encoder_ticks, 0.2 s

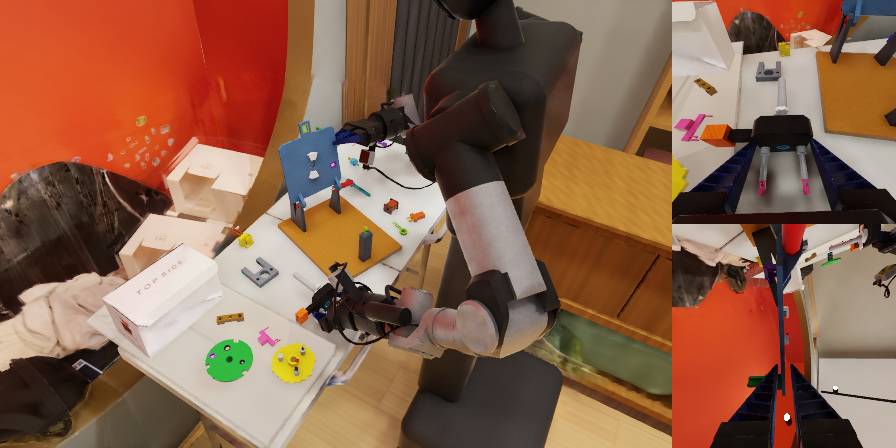R joints -26 -41 34 -64 -161 62 -21, 412 -89 223, 35 94 0, -91 34 24, 20. L joints 36 36 -24 -103 58 -15 128, 220 257 23, 85 -18 -50, -20 -98 0, 78. Camera -172 843 942, 38 -62 -68, -85 -53 0
1755,1577,2439,1322,218,2754,1812,20,2459,2457,1769,872,2709,1882,3500,78

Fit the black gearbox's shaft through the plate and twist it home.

1755,1577,2439,1322,218,2754,1812,21,2456,2451,1773,874,2711,1888,3504,74
